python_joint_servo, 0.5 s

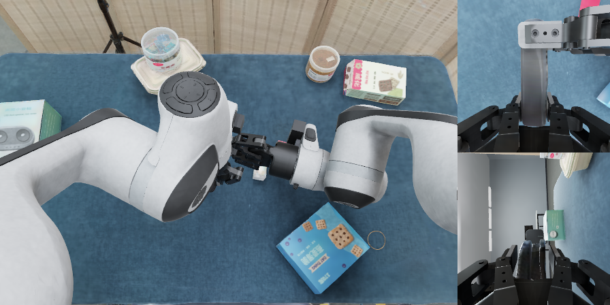R joints -25 28 30 -135 99 108 -116, 494 25 176, 21 98 -2, -3 -2 -100, 42. L joints -16 -4 -10 -143 -3 140 -55, 419 44 179, 0 -3 -100, -22 -97 3, 26. Camera 227 -2 827, 36 2 -93, 8 -100 1
right.servo_j([-0.432, 0.493, 0.517, -2.356, 1.720, 1.894, -2.028])
right.gripper.move(0.042)
left.servo_j([-0.274, -0.071, -0.178, -2.492, -0.061, 2.436, -0.961])
left.gripper.move(0.026)

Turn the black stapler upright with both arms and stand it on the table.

right.servo_j([-0.431, 0.521, 0.514, -2.329, 1.708, 1.875, -2.043])
right.gripper.move(0.066)
left.servo_j([-0.271, -0.040, -0.172, -2.456, -0.009, 2.414, -1.009])
left.gripper.move(0.000)
